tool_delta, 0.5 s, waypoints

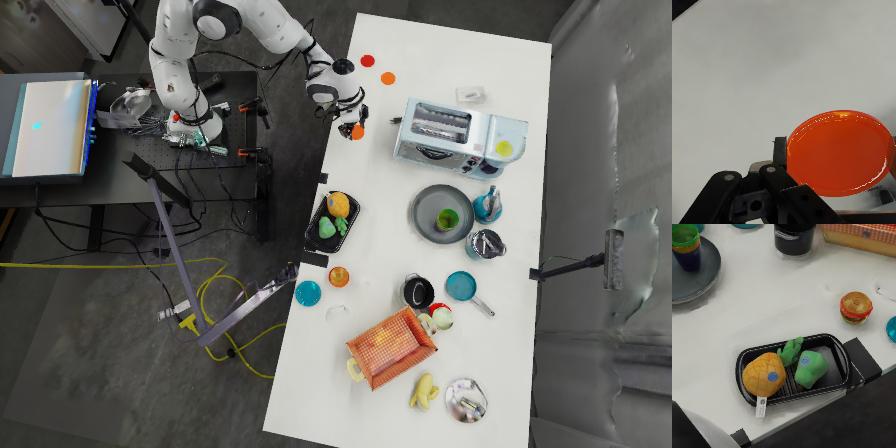R 79 1325 737, 16 98 -13, 70 -2 72, 66. Camera 1438, 0 96 26, 100 0 0

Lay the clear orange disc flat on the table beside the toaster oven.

R512518588503496502460
